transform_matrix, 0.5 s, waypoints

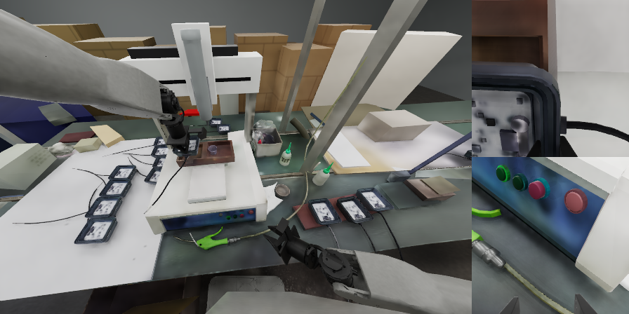R 292 -58 143, 54 63 -56, 76 -65 -2, 33. L 565 280 311, 6 1 -100, -99 -9 -6, 10. Base. Camera 157 60 700, 69 1 -73, 0 -100 -1
right matrix: 0.374 0.756 0.537 0.292 0.412 -0.654 0.634 -0.058 0.831 -0.016 -0.556 0.143; gripper: 0.033
left matrix: 0.093 -0.994 0.055 0.565 -0.996 -0.093 0.009 0.280 -0.004 -0.056 -0.998 0.311; gripper: 0.010
base: 0.000 0.000 0.000

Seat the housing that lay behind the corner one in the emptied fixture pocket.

right matrix: 0.307 0.831 0.465 0.300 0.451 -0.557 0.698 0.026 0.838 -0.005 -0.545 0.127
left matrix: 0.093 -0.994 0.061 0.567 -0.996 -0.092 0.010 0.280 -0.004 -0.061 -0.998 0.314; gripper: 0.000
